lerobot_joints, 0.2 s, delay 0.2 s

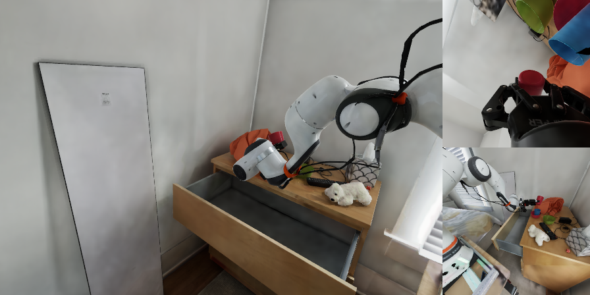R joints 10 59 -14 -81 -93 101 102, 737 -260 172, 21 -97 9, 77 11 -62, 62. Camera 160 602 504, 71 -61 -35, -63 -78 7
{"j1.pos": 9.8, "j2.pos": 59.2, "j3.pos": -14.0, "j4.pos": -81.0, "j5.pos": -93.4, "j6.pos": 100.8, "j7.pos": 102.2, "grip.pos": 70}

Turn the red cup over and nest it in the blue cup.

{"j1.pos": 9.7, "j2.pos": 61.8, "j3.pos": -13.9, "j4.pos": -78.0, "j5.pos": -91.9, "j6.pos": 98.9, "j7.pos": 127.6, "grip.pos": 24}
